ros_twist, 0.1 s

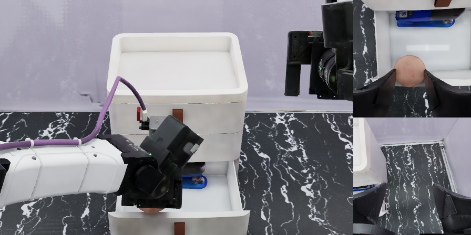R 402 -249 328, 91 -16 -38, -15 -99 7, 91. L 354 45 101, 73 4 -69, 0 -100 -5, 53. Camera -241 5 737, 80 -1 -60, 0 -100 1

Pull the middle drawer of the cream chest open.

right_twist: {linear: {x: 0.005, y: 0.206, z: -0.152}, angular: {x: 0.10, y: -0.11, z: 0.12}}
right_gripper: {position: 0.081}
left_twist: {linear: {x: -0.051, y: 0.269, z: 0.028}, angular: {x: -0.01, y: -0.01, z: -0.07}}
left_gripper: {position: 0.047}
